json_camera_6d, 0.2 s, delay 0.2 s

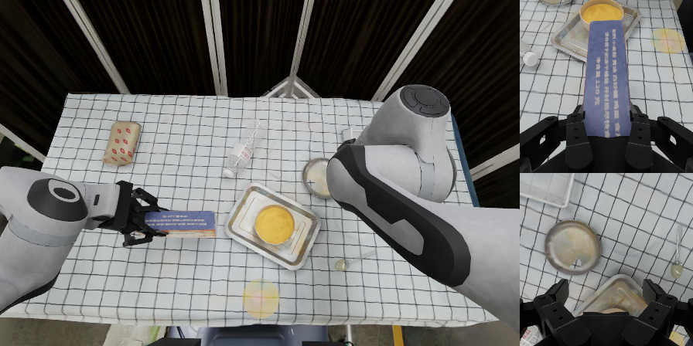R 220 20 708, -4 38 92, 31 88 -35, 85. L -242 123 707, 60 31 73, 2 92 -40, 40. Camera 843, 4 -39 -92
{"right": {"position": [0.220, 0.020, 0.708], "rotation": [0.950, -0.270, 0.156, 0.308, 0.885, -0.350], "gripper": 0.085}, "left": {"position": [-0.242, 0.123, 0.707], "rotation": [0.797, -0.253, -0.548, 0.016, 0.917, -0.400], "gripper": 0.040}}

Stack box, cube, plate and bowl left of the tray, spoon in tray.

{"right": {"position": [0.274, 0.017, 0.738], "rotation": [0.915, -0.359, 0.185, 0.402, 0.849, -0.343], "gripper": 0.085}, "left": {"position": [-0.272, 0.146, 0.738], "rotation": [0.791, -0.233, -0.567, -0.007, 0.921, -0.389], "gripper": 0.001}}
